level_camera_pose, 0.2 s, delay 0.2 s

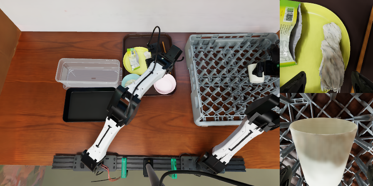R 578 743 364, 1 97 23, 100 1 -6, 84. L 64 821 476, -25 74 62, 94 2 35, 51. Camera 903, -1 94 34, 100 1 0
R645686341501597523600501494084 L516705369475574562594502535051

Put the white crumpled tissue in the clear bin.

R633674339498596528600504496078 L516705369475574562594502535052
